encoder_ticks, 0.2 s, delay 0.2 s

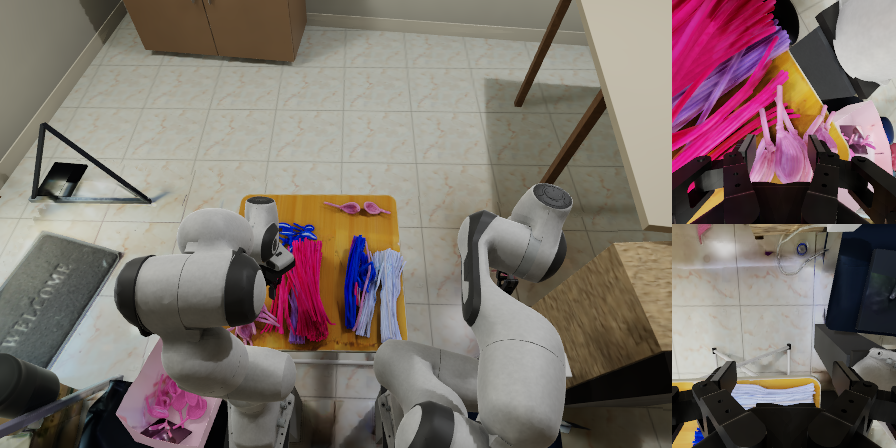R joints -14 -47 -19 -155 -14 108 23, 249 -389 307, -1 2 -100, -100 2 1, 85. L joints -5 -6 4 -158 3 124 76, 261 213 99, -46 5 -89, -72 56 41, 47. Camera -198 -19 1247, 53 2 -85, 2 -100 -1
1888,1510,1830,279,1890,3280,2314,85,1990,1975,2095,246,2087,3464,2917,47

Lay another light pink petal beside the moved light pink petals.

1888,1510,1830,279,1890,3280,2314,85,1986,1975,2092,239,2084,3478,2910,47
